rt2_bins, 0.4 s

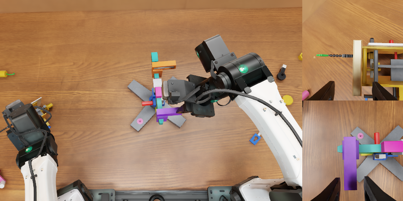R 240 -49 254, -3 50 -87, 100 5 -1, 28. L 221 436 127, 37 67 -65, 67 -67 -31, 43. Camera 21 36 913, 34 -1 -94, -2 -100 0

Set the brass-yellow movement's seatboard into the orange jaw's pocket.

0 128 128 128 128 128 128 182 130 132 124 128 128 127 143
